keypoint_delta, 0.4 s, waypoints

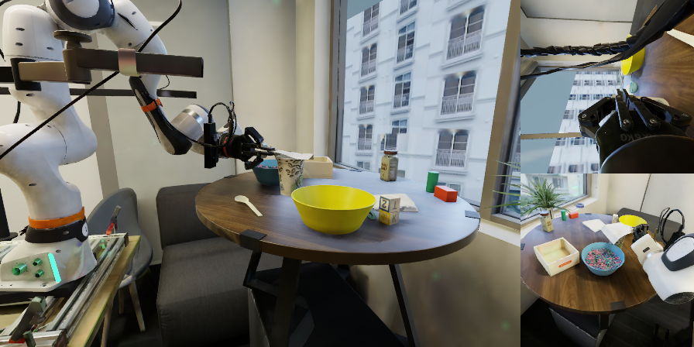R 25 109 783, 78 3 -63, -2 100 2, 9. Camera 243, 0 22 98, 100 1 0

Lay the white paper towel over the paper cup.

R494516490500509500500491500
